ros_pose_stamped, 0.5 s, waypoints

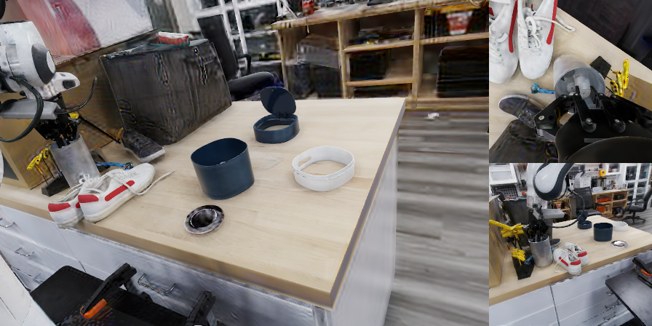R 442 528 131, 3 22 -97, -41 89 19, 26. Camera -24 -415 431, 72 52 -47, 48 -85 -21
pose: {position: {x: 0.4419, y: 0.5278, z: 0.1312}, orientation: {x: -0.207, y: 0.972, z: 0.106, w: 0.040}}
gripper: {position: 0.0264}

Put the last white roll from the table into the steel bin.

pose: {position: {x: 0.4437, y: 0.5165, z: 0.1322}, orientation: {x: -0.202, y: 0.974, z: 0.088, w: 0.057}}
gripper: {position: 0.0000}
